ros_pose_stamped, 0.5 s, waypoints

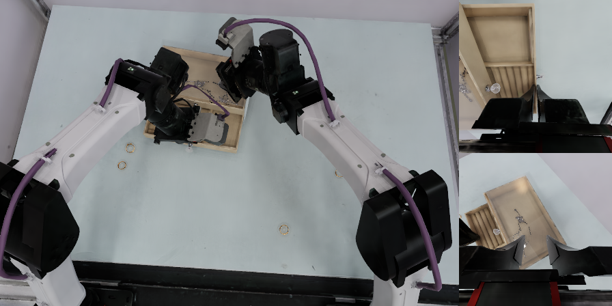R 514 25 124, 53 69 -49, 81 -59 3, 50. L 372 127 69, -7 -36 -93, -99 13 3, 4. Camera 147 1 753, 28 2 -96, 6 -100 0
right_pose: {position: {x: 0.5140, y: 0.0253, z: 0.1237}, orientation: {x: -0.766, y: -0.400, z: -0.455, w: 0.215}}
right_gripper: {position: 0.0498}
left_pose: {position: {x: 0.3720, y: 0.1268, z: 0.0688}, orientation: {x: 0.648, y: -0.738, z: 0.114, w: 0.150}}
left_gripper: {position: 0.0041}

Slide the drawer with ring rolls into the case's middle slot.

right_pose: {position: {x: 0.5031, y: 0.0190, z: 0.0967}, orientation: {x: -0.787, y: -0.402, z: -0.418, w: 0.213}}
right_gripper: {position: 0.0497}
left_pose: {position: {x: 0.3800, y: 0.1298, z: 0.0681}, orientation: {x: 0.643, y: -0.745, z: 0.120, w: 0.128}}
left_gripper: {position: 0.0000}
